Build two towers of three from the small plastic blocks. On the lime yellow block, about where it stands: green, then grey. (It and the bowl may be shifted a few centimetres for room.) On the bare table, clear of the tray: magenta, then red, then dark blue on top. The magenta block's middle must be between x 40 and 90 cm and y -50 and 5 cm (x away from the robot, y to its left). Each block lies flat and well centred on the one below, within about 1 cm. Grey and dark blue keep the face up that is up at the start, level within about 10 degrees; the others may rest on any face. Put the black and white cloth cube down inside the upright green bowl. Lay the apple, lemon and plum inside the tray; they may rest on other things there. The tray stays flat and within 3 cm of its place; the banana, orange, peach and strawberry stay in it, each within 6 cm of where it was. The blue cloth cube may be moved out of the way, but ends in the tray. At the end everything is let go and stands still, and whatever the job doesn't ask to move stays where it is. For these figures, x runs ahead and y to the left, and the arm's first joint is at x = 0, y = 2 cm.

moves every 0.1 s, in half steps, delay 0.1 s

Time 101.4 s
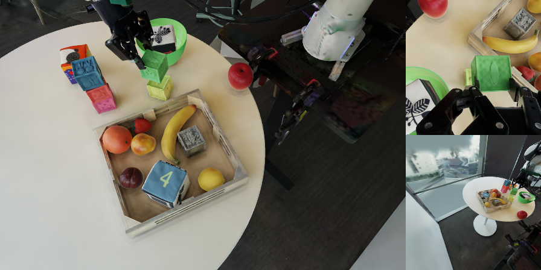C563 R467630369540587471460489409047e549519402

R482492486
R485486494
R486488500
R487494504
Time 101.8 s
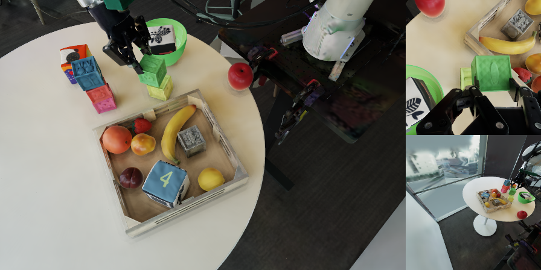C563 R466630366541586471461488409047e547522402

R491500505
R495504507
R497506506
R500504504
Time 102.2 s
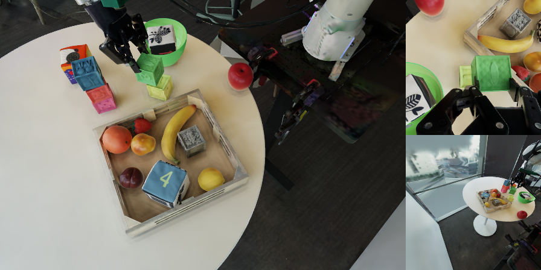C563 R464629367541587471461488409047e546522401

hold
hold
hold
hold
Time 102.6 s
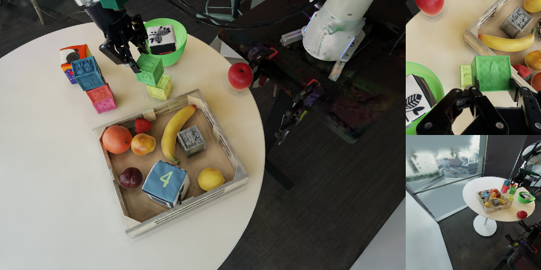C563 R464630367541587471460489409047e546523401

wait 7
R514512516
R524526531502496500490
R528546532
R525560527
R514556516498496504490
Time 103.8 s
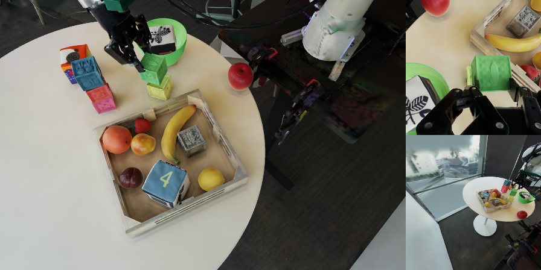C563 R467633370543586473461491409047e546523401

R507550509497496506490
R500534502497498506490
R496522500495498505490
R496514498495498505490
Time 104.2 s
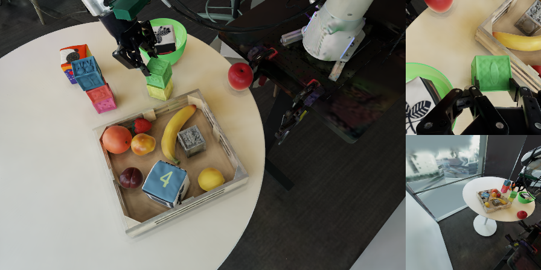C563 R469639372543586474461492408047e545523401

R494512497495498505490
R494512497495498505490
R494512497495498505490
R499510496496498503490
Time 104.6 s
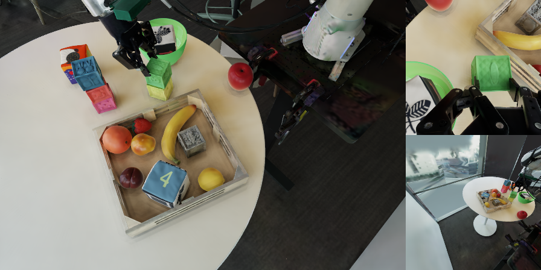C563 R468639372542587474461492408047e545523401

R501506494
R501504494
R499500494
R499500494
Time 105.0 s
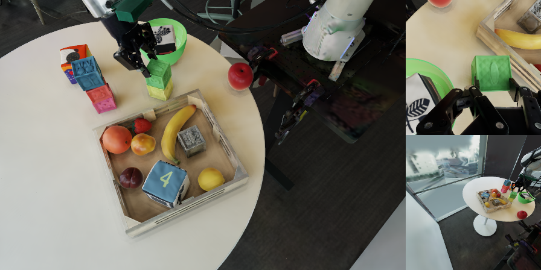C563 R468640372542587474462490408047e545523401

R499500496
R500500496
hold
hold
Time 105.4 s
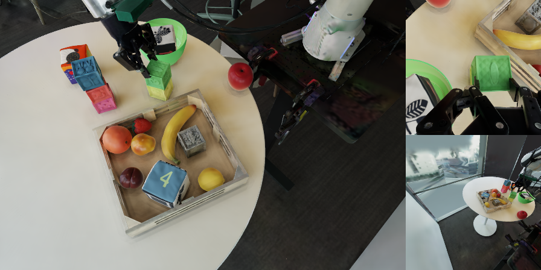C563 R468640371541587473462489408047e545523401

hold
hold
hold
R500498502500500500540
R500498502500500500540
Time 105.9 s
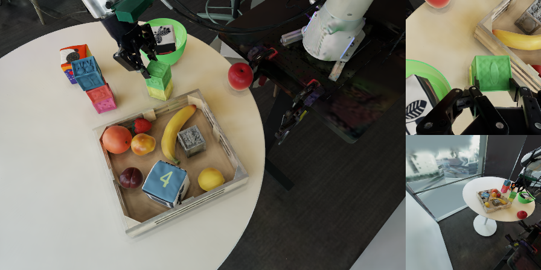C563 R468640371542587473462489408047e545523401

R500496502500500500540
R500494502500500500532
R501474504500500500523
R501454506500500500513
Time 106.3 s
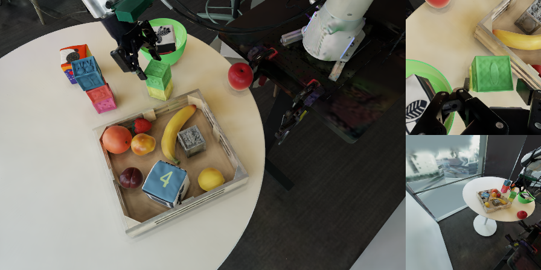C563 R468640371541587473462489408080e546523402

R510426497
R520404488
R545416447502482512500
R570440408503468527500
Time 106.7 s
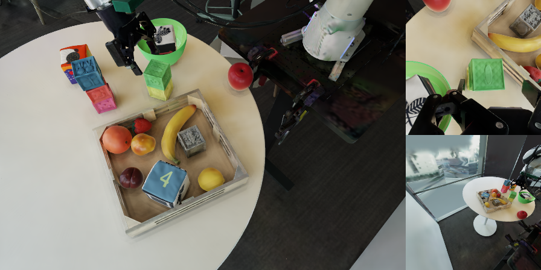C563 R468633370540587471463487408088e549520402

R592476378507446541494
R603502368510430552494
R605522374515420556487
R599530387517416557491
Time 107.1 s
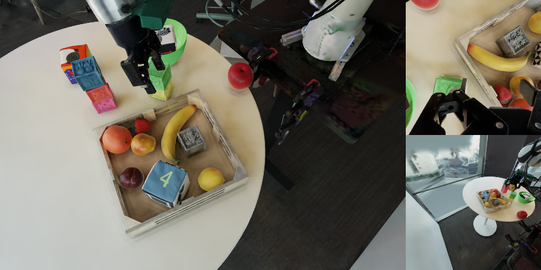C563 R477630350528594480490483402081e560513398

R589542400518420551494
R580550407519424545500
R559548433516442534500
R540542455513458524500
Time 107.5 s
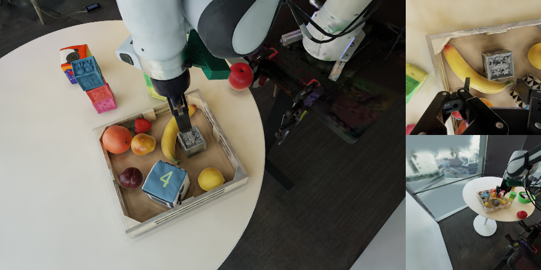C563 R490638330508600495531493405073e569509392

R514524484508478513500
R496510501507490509500
R485502508505496507500
R485498508505498505500
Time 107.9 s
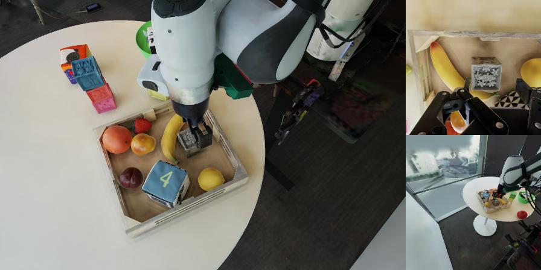C563 R495642325502600499544498410073e571510389

R487498508503498504500
R489498509
R489498507
R494498503
